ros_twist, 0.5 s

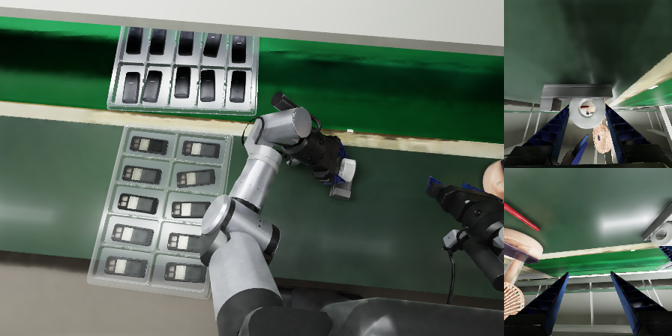R 332 -205 149, 57 -7 -82, 12 99 1, 81. L 374 14 41, -10 -67 -73, 99 -14 0, 63. Camera 126 251 876, 26 2 -96, 9 -100 0

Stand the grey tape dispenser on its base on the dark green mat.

right_twist: {linear: {x: 0.000, y: 0.000, z: 0.000}, angular: {x: 0.00, y: 0.00, z: 0.00}}
right_gripper: {position: 0.081}
left_twist: {linear: {x: 0.001, y: 0.000, z: 0.000}, angular: {x: 0.00, y: 0.00, z: 0.00}}
left_gripper: {position: 0.084}
